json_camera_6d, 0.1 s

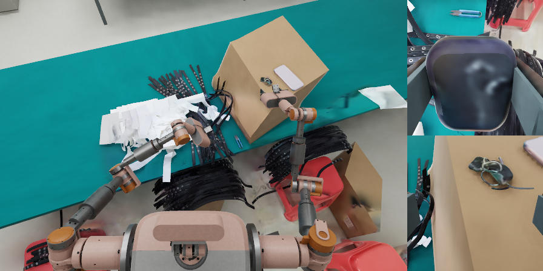R 340 -232 1266, -11 -50 86, 99 -15 5, 78. L 29 10 1274, 48 19 85, 42 80 -42, 48. Camera 1419, 2 -47 -88
{"right": {"position": [0.340, -0.232, 1.266], "rotation": [-0.102, -0.853, -0.511, 0.988, -0.146, 0.046], "gripper": 0.078}, "left": {"position": [0.029, 0.010, 1.274], "rotation": [0.768, -0.562, -0.308, 0.419, 0.804, -0.422], "gripper": 0.048}}

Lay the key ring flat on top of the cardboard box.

{"right": {"position": [0.310, -0.176, 1.241], "rotation": [-0.153, -0.805, -0.573, 0.978, -0.208, 0.031], "gripper": 0.078}, "left": {"position": [0.029, 0.010, 1.274], "rotation": [0.768, -0.562, -0.308, 0.419, 0.804, -0.422], "gripper": 0.003}}
